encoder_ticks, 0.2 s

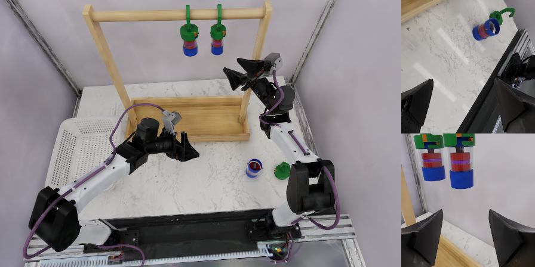R joints 3 92 67 53 -33 18, 467 -175 412, 70 59 41, 66 -75 -3, 63. L joints -36 84 58 -6 30 -24, 272 -7 191, 31 -83 -47, -59 -55 59, 82. Camera -105 -36 965, 50 -2 -87, -6 -100 -1
2077,3091,2806,2655,1673,2248,63,1643,3007,2706,1982,2386,1778,82

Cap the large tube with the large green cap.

2004,2959,2715,2407,1562,2160,40,1559,3097,2630,2308,2335,1829,84
